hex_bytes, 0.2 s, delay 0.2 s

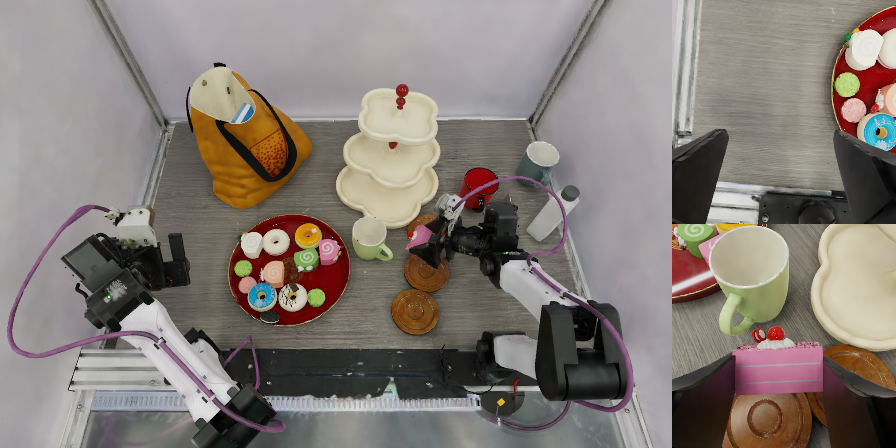R 182 849 448, -82 33 46, 49 1 87, 62. L -362 749 342, -6 65 76, 100 -1 8, 86. Camera 961, -2 87 50, 100 2 0

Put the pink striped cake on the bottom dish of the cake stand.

7D6928889781897820770800800800800800800000
